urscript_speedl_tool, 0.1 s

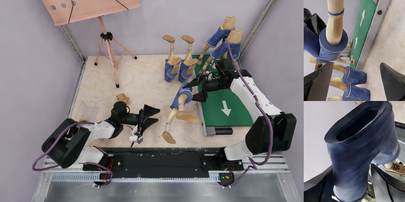R 141 613 393, -88 46 12, 31 75 -59, 59. L -3 709 315, 99 8 -13, -11 97 -21, 76. Camera 860, -3 87 50, 100 4 0

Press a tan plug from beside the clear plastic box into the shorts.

speedl(in_tool([-0.010, -0.058, -0.012, 0.24, 0.18, -0.93]), a=5) # right
rq_move(206) # right
speedl(in_tool([-0.079, 0.048, -0.025, -0.35, -0.43, -0.90]), a=5) # left
rq_move(46) # left
